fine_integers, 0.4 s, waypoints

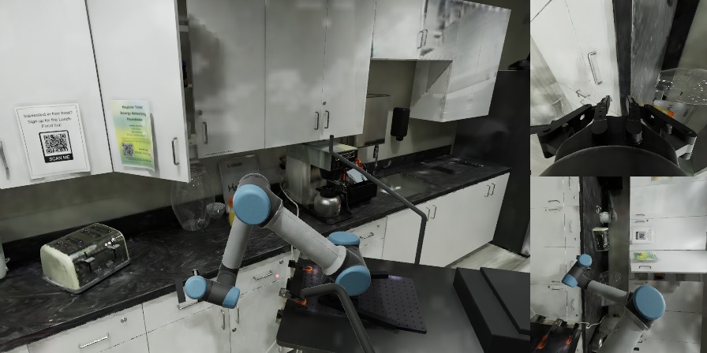R 588 47 11, 34 -75 -56, 36 -45 82, 34. Camera 41 1129 901, 22 -92 -32, -97 -23 0
58812,4679,1056,20897,6023,1576,3377

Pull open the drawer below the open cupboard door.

62440,7428,-8105,19119,5321,1128,3360
